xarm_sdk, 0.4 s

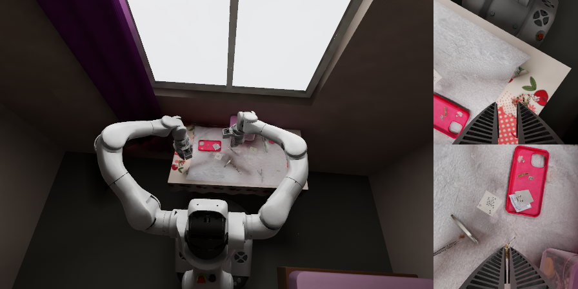R 551 -104 69, 3 15 -99, 98 17 6, 4. L 445 174 115, 0 0 -100, -47 88 0, 29. Camera -126 -44 1389, 46 3 -89, 4 -100 -1
right.set_servo_cartesian([551.1, -104.1, 69.4, 176.6, -8.3, 100.4])
right.set_gripper_position(29)
left.set_servo_cartesian([444.6, 173.8, 114.8, -179.9, -0.1, -151.9])
left.set_gripper_position(208)

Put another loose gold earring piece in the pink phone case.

right.set_servo_cartesian([566.3, -42.2, 58.1, 177.4, -10.2, 88.8])
right.set_gripper_position(2)
left.set_servo_cartesian([444.7, 173.7, 114.9, -180.0, 0.0, -152.0])
left.set_gripper_position(216)
